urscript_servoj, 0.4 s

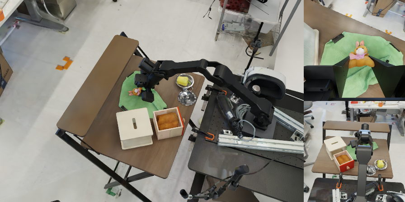R joints 1 149 117 -27 -11 -24, 607 39 59, 51 20 -84, 45 -89 6, 43. Camera 214 801 1297, 21 -50 -84, -92 -39 0
servoj([0.0091, 2.5925, 2.0444, -0.4772, -0.1964, -0.4156])
rq_move(127)

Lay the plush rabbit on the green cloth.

servoj([-0.0342, 2.2069, 1.4341, -0.1721, -0.0565, -0.3056])
rq_move(166)
